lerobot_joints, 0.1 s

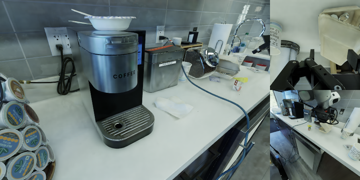R joints -52 25 12 -96 45 146 -76, 624 -476 189, 68 0 -74, 1 100 1, 65. Camera 347 617 367, 73 -48 -49, -55 -84 1
{"j1.pos": -52.5, "j2.pos": 25.3, "j3.pos": 12.0, "j4.pos": -96.4, "j5.pos": 44.9, "j6.pos": 146.3, "j7.pos": -75.8, "grip.pos": 73}

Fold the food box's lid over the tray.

{"j1.pos": -51.4, "j2.pos": 23.6, "j3.pos": 10.2, "j4.pos": -97.5, "j5.pos": 41.6, "j6.pos": 145.2, "j7.pos": -72.4, "grip.pos": 100}
